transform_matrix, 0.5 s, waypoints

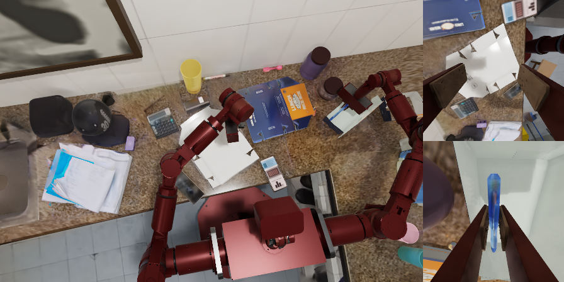R 512 -573 53, -4 -5 -100, -87 -49 6, 10. L 426 33 268, -18 -10 -98, -98 9 17, 63. Camera 164 163 1345, 22 -4 -98, -17 -99 0
right matrix: 0.497 -0.867 -0.036 0.512 -0.867 -0.495 -0.054 -0.573 0.028 0.058 -0.998 0.053; gripper: 0.010
left matrix: -0.073 -0.982 -0.175 0.426 -0.991 0.091 -0.095 0.033 0.109 0.167 -0.980 0.268; gripper: 0.063

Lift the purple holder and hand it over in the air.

right matrix: 0.497 -0.867 -0.036 0.510 -0.867 -0.495 -0.053 -0.573 0.028 0.058 -0.998 0.045; gripper: 0.025
left matrix: -0.073 -0.982 -0.175 0.426 -0.991 0.091 -0.095 0.033 0.110 0.167 -0.980 0.268; gripper: 0.062
